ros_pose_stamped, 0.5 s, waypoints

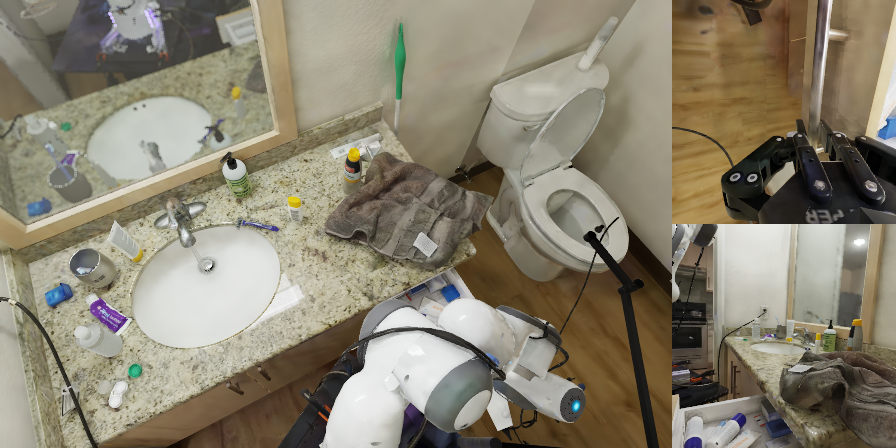R 475 -149 -83, 19 38 -91, 40 81 42, 22. Camera 79 71 1151, 37 26 -89, 58 -81 0
pose: {position: {x: 0.4753, y: -0.1495, z: -0.0829}, orientation: {x: 0.222, y: 0.951, z: 0.210, w: 0.049}}
gripper: {position: 0.0216}

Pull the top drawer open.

pose: {position: {x: 0.4673, y: -0.1649, z: -0.0343}, orientation: {x: 0.235, y: 0.958, z: 0.159, w: 0.029}}
gripper: {position: 0.0473}
